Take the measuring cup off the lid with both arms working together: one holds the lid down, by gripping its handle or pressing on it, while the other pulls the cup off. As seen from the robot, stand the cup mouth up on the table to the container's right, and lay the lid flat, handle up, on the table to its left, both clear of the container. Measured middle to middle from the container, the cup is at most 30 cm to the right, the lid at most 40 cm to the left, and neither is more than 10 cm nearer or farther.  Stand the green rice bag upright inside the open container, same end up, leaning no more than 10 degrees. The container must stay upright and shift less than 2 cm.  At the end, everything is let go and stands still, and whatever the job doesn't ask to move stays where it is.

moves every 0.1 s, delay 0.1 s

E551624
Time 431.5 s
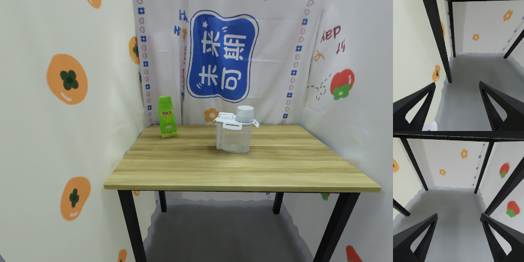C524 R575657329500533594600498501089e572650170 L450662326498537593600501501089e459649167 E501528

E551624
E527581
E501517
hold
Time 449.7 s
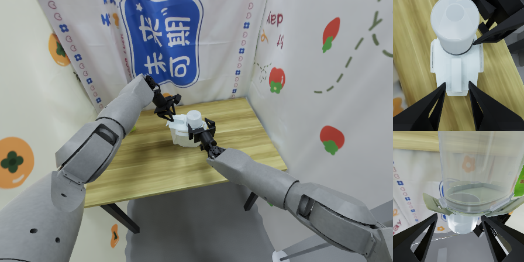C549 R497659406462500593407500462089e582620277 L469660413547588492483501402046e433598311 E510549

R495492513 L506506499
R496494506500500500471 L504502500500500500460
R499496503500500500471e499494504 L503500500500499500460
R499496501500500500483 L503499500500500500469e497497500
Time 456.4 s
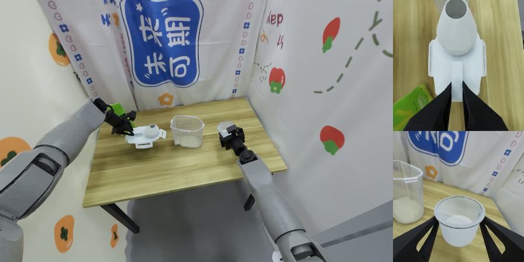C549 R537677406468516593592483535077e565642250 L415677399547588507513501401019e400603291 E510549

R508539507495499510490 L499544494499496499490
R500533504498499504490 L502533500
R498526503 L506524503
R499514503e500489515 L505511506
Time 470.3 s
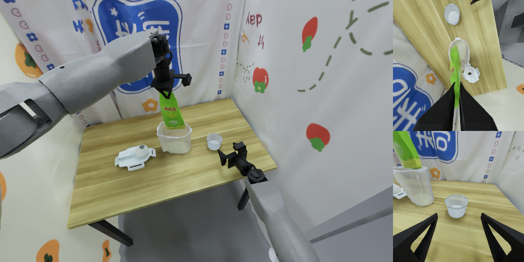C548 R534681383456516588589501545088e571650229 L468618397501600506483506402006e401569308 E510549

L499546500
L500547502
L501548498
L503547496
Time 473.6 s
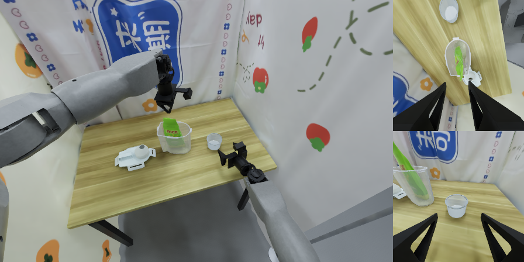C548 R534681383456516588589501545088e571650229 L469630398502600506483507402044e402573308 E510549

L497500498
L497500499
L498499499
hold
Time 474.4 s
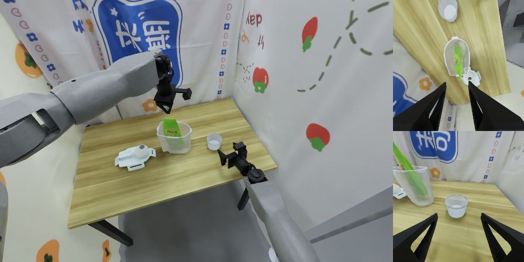C548 R534681383456516588589501545088e571650229 L468631397502600506483506402044e402573307 E510549

hold
hold
hold
hold
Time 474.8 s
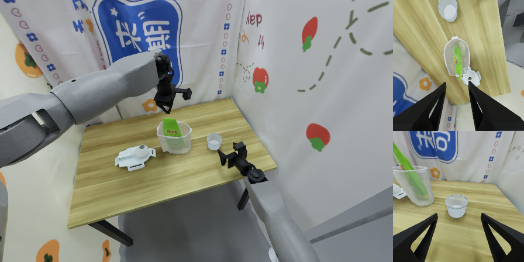C548 R534681383456516588589501545088e571650229 L468631397502600506483506402044e402573307 E510549

hold
hold
hold
hold
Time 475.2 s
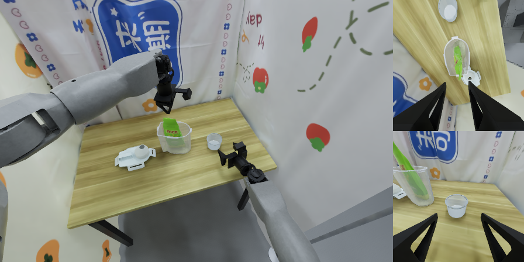C548 R534681383456516588589501545088e571650229 L468631397502600506483506402044e402573307 E510549

done
